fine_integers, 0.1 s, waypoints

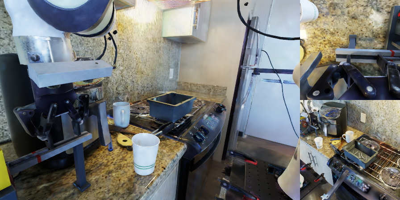R 542 385 137, 2 -7 -100, 0 100 -7, 56. Camera 205 535 319, 53 -81 -25, -83 -55 3
54211,38493,13725,24,31241,-1067,5584

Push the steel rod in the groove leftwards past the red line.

53826,40633,12784,174,31370,-1175,5536
